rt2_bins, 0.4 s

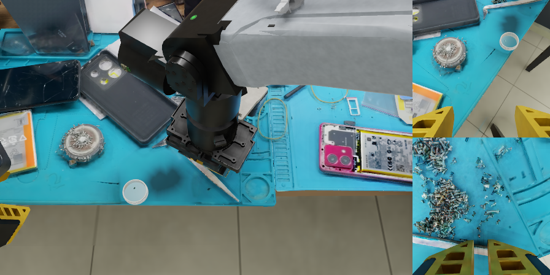R 221 11 24, -1 0 -100, -50 -86 1, 7. L 150 238 94, 41 -58 -71, -82 -58 -1, 47. Camera -9 19 537, 46 0 -89, -1 -100 0

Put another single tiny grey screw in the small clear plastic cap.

0 128 128 123 128 128 128 239 128 128 128 128 128 128 129
